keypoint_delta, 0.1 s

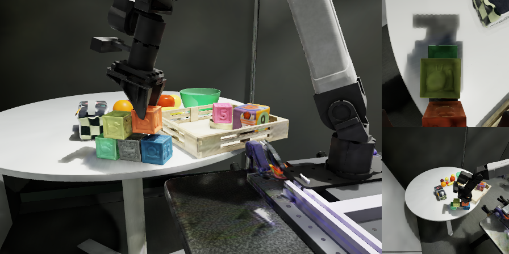R -98 163 646, -31 95 8, 28 1 96, 44. Camera 278, 0 29 96, 100 0 0

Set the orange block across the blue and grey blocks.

R496505501510500545485499460
